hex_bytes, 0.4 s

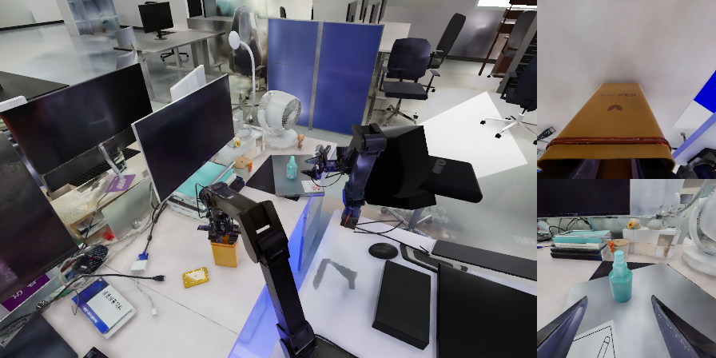R 177 730 1052, -94 22 27, 28 2 96, 87. L -145 744 604, 1 100 2, 99 -1 -14, 26. Camera 825, 0 61 80, 100 0 0

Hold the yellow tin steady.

8067FC7FF8008008000007FA8007AE7FB7F07FAB4E
